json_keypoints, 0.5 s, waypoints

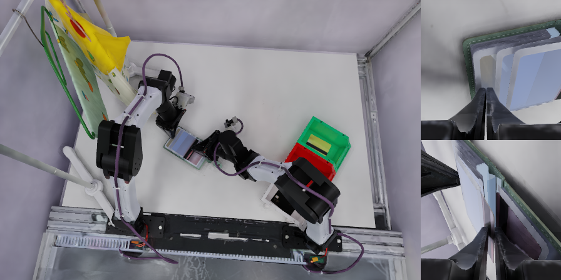R 290 122 25, 42 75 -52, -26 -45 -86, 6. L 334 211 25, -16 -27 -95, -45 -84 31, 0. Camera 44 49 966, 28 2 -96, 7 -100 0
{"right": {"points": [239.5, 31.8, 87.3, 292.8, 127.4, 36.4, 286.2, 115.8, 14.3]}, "left": {"points": [353.8, 242.9, 138.6, 330.0, 202.6, 27.7, 339.0, 219.3, 21.5]}}

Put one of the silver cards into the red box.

{"right": {"points": [226.7, 7.2, 83.2, 278.1, 101.6, 28.9, 272.9, 92.5, 11.8]}, "left": {"points": [351.2, 243.2, 131.8, 327.6, 203.9, 20.4, 336.7, 220.7, 14.4]}}
